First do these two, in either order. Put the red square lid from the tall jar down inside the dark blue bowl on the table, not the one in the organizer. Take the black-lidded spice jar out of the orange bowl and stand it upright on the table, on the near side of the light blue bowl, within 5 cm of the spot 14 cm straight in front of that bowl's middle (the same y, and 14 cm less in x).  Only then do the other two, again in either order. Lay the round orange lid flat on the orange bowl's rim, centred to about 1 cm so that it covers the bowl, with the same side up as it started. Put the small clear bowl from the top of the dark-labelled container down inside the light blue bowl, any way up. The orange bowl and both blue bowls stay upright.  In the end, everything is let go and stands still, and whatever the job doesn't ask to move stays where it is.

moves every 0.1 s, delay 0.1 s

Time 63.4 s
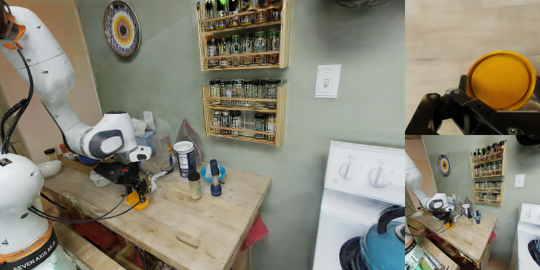C522 R423629412500600501421499562080e385473353

R502502504
R501502503
R501501501
hold
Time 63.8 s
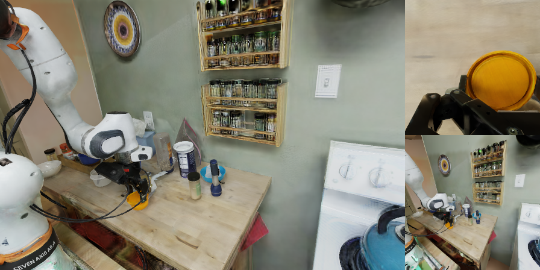C522 R423629413499600501421499561080e386473354

hold
hold
hold
R499499499500500500514
R499499499500500500507
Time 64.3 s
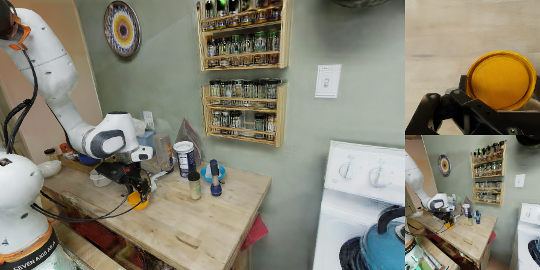C522 R423629413499600501421499561080e386473354

R499499499500500500507
hold
R499489499
R499479499
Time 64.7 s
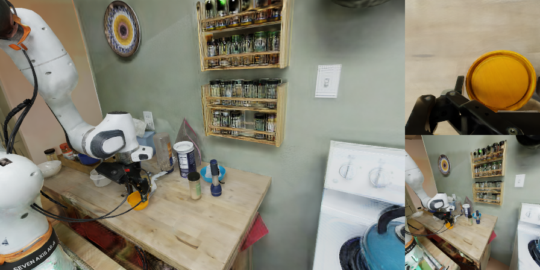C522 R423629413499600501421499561086e385473354

R499462499
R500446499
R502434498
R503428496
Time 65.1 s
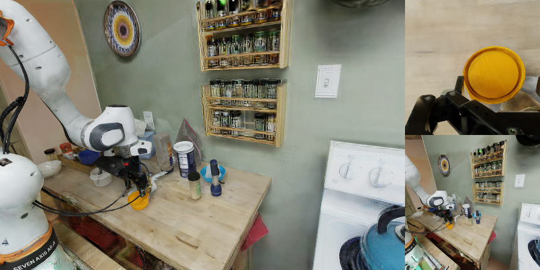C522 R422622414497600500420498560086e382473346

R503437494
R503448492499501497500
R504468491499501497500
R505483492498501497500
